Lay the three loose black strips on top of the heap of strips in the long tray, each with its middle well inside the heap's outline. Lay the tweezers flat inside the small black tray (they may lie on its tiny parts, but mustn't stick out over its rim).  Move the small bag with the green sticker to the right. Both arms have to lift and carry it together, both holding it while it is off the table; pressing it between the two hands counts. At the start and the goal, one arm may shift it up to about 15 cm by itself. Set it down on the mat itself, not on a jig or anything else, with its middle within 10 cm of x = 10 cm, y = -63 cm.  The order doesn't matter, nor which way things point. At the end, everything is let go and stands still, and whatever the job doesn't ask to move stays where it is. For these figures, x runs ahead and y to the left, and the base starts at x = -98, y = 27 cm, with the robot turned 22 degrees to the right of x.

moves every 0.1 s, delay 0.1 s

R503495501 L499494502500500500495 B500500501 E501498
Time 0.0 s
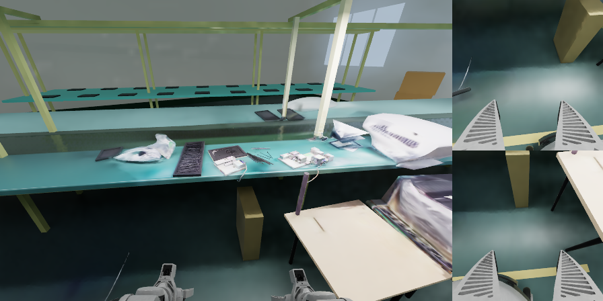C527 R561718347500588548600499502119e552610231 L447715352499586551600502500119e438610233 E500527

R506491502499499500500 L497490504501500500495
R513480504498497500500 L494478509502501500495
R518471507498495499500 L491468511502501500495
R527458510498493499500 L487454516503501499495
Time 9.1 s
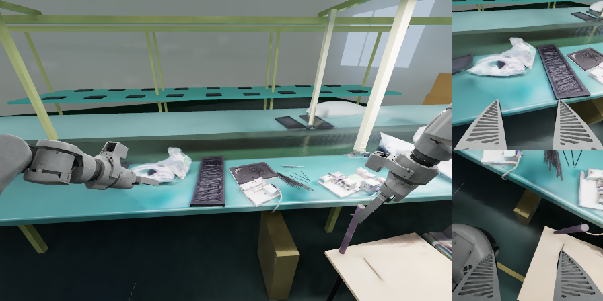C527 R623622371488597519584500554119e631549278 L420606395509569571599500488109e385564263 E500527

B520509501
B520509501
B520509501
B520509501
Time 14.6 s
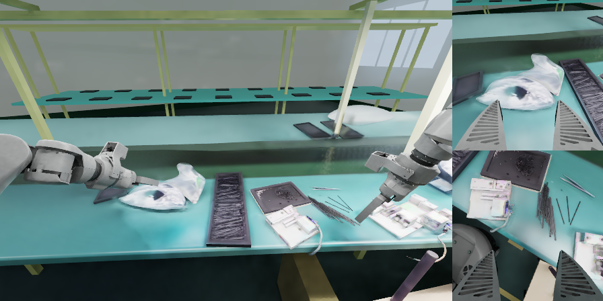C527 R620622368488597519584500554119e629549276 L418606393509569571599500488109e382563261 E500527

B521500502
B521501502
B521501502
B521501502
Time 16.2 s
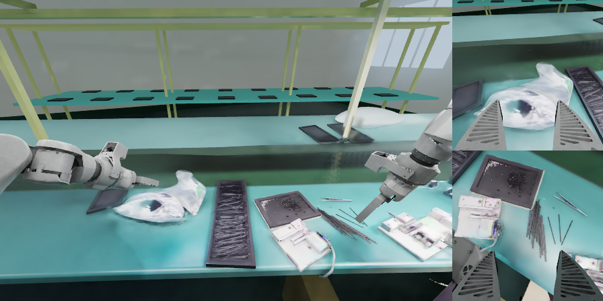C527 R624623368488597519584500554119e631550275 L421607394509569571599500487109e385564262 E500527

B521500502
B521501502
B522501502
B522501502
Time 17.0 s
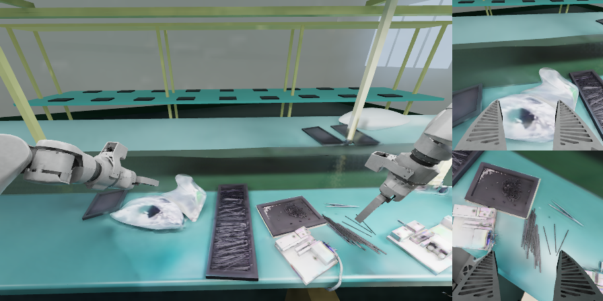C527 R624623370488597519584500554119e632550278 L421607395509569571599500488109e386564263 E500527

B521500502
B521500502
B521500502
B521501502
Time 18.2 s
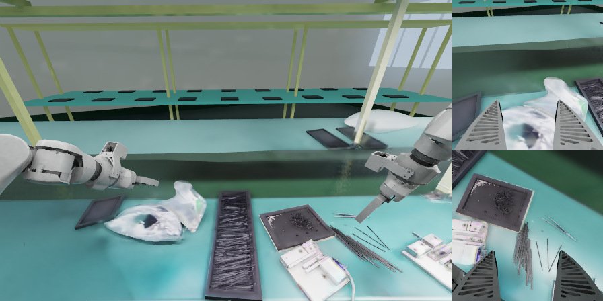C527 R623622374488597519584500555119e632549281 L420607396508569572599500489109e386564264 E500527

B521501502
B521501502
B521501502
B521501502
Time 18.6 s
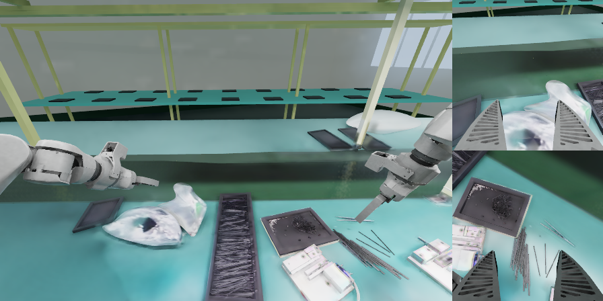C526 R620616373488597519583500555119e629543280 L418600395508569572599500489109e384558262 E500527

B521500502
B521500502
B517500501
B512501501
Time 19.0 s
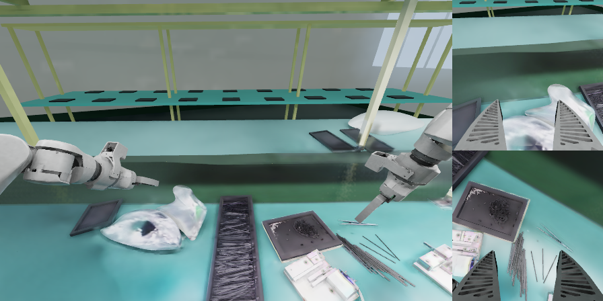C527 R621622367488597519585500553119e629549274 L419606394509569571599500487109e382563262 E500527

B507501501
hold
hold
hold
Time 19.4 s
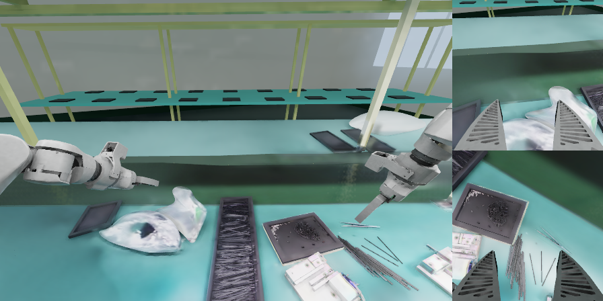C527 R622623369488597519584500554119e630550276 L420608393509569571599500488109e384565261 E500527

hold
R501502501499498499460
R503504502498496498460
R504507507497492496460
R507510510496489494460
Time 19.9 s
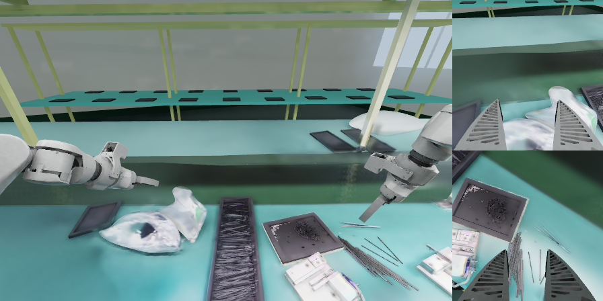C527 R624626369490598516582499557070e629551278 L420608393509569571599500488109e384565261 E500527

R509514515495484491464
R512517518493481489488e488490528
R514513525493479487500
R517507533495477486500
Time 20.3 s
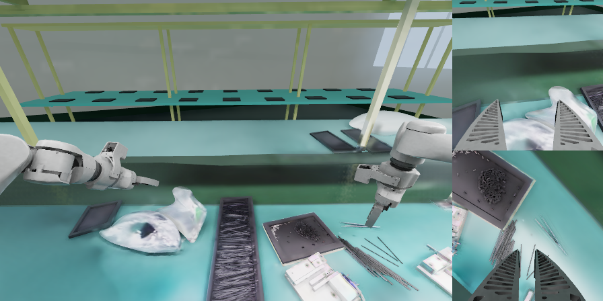C527 R630636371503600503566496575029e625551287 L420608393509569571599500488109e384565261 E500527

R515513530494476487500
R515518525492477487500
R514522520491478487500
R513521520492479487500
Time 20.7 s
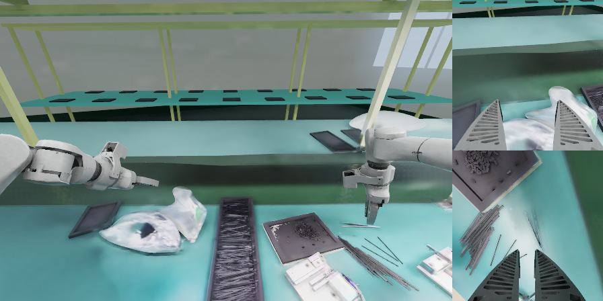C527 R639644380523597496539495592029e617550299 L420608393509569571599500488109e384565261 E500527

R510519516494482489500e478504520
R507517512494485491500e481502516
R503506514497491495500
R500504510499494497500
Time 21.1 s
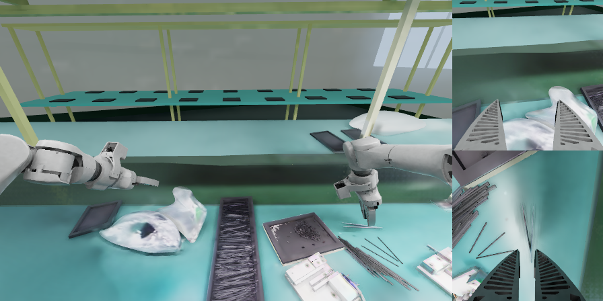C527 R644651385538592494517499599029e609552306 L420608393509569571599500488109e384565262 E500527

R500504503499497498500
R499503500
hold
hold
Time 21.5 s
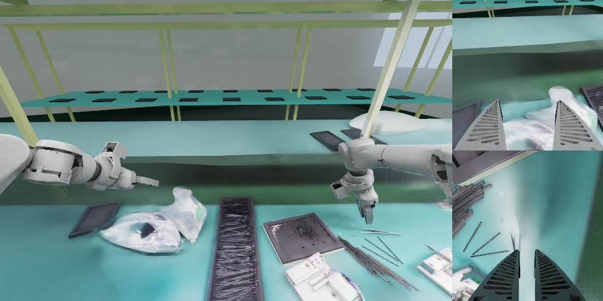C527 R644651387540592495513500599029e606553308 L420608393509569571599500488109e384565262 E500527

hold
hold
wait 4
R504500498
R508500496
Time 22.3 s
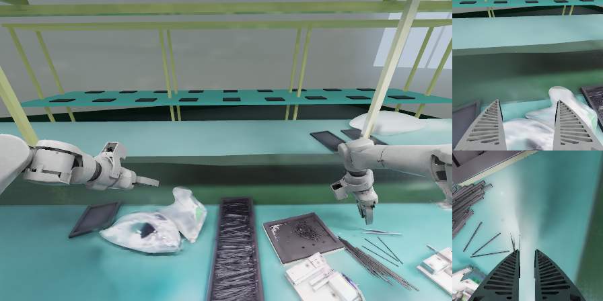C527 R644652387540591495513500599029e606553308 L420608393509569571599500488109e384565261 E500527

R519500490
R527500487501499500500
R531500486e519489485
R530499486501499501500e516488487
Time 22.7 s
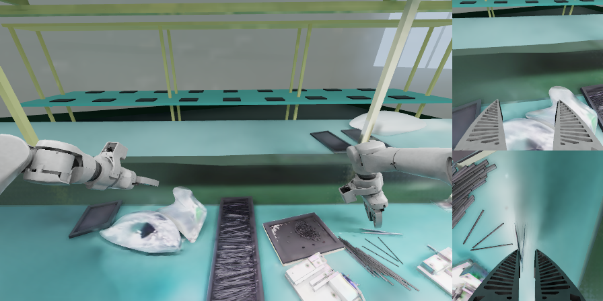C527 R652653382541591494512501599029e611553304 L420608393509569571599500488109e384565262 E500527

R520495494
R513497496
R505499499
hold
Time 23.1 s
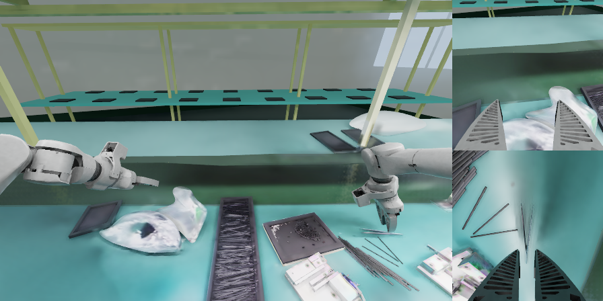C527 R659653378540591495511500599029e615550301 L420608393509569571599500488109e384565262 E500527

R500499502
R500499502
R500499502
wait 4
R500504499
R500509499500501500500
R501512497
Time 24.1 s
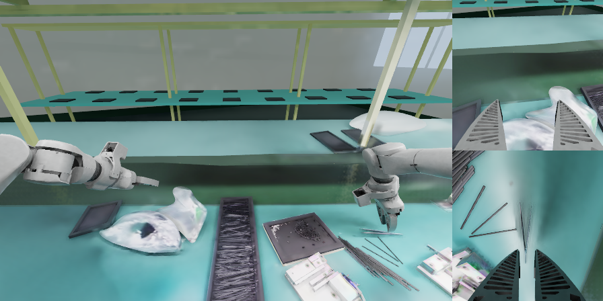C527 R660653379540592496511500599029e615550301 L420608393509569571599500488109e384565262 E500527

R500512498
R499510498
R498509499
R498507499e495499505
